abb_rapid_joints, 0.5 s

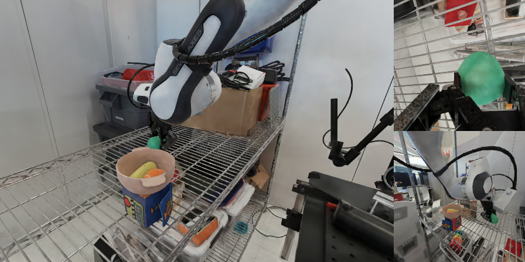R joints 2 61 -10 -82 0 165 -78, 798 -96 56, 38 -15 -91, -89 20 -41, 52. Camera 354 333 345, 52 -77 -37, -82 -57 4
MoveAbsJ [1.9,61.2,-9.5,-81.7,-0.5,165.5,-77.8], vmax, fine, tool0;
g_MoveTo 51.8;

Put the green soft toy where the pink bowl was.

MoveAbsJ [2.1,57.7,-9.2,-87.1,-0.9,167.3,-79.5], vmax, fine, tool0;
g_MoveTo 11.5;
